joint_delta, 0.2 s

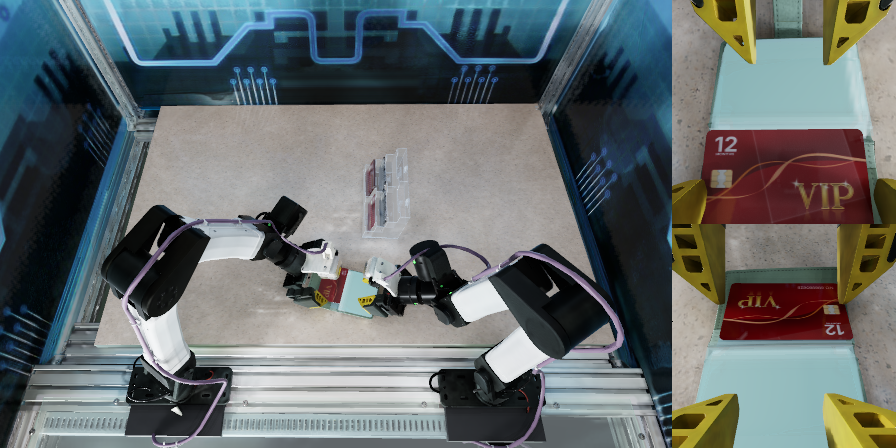R joints 32 89 14 34 -35 -28, 198 -65 29, 21 81 -54, 97 -24 1, 41. L joints -35 104 49 -15 40 60, 220 19 27, -16 -67 -72, -97 23 0, 85. Camera -169 -12 933, 51 1 -86, 1 -100 -1

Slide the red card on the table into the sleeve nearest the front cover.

R500500500500500500501 L496502502507502496496
